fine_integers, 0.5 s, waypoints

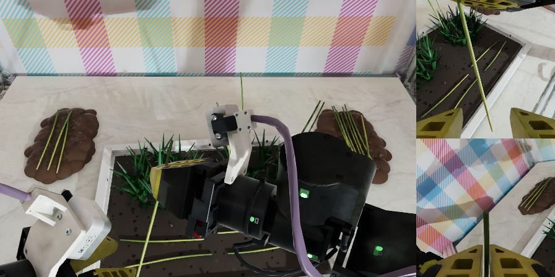R 205 52 269, 46 88 -11, 69 -43 -58, 3. L 125 100 215, 51 -68 -53, -77 -64 9, 39. Camera -30 -1 585, 68 -1 -73, -1 -100 0
20518,5190,26897,-17531,-4166,-10486,298,12522,9965,21516,21903,-9658,11557,3859

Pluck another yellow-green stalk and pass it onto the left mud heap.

21258,4036,27184,-17615,-3577,-11136,48,13083,9944,24875,21348,-7807,13605,4034
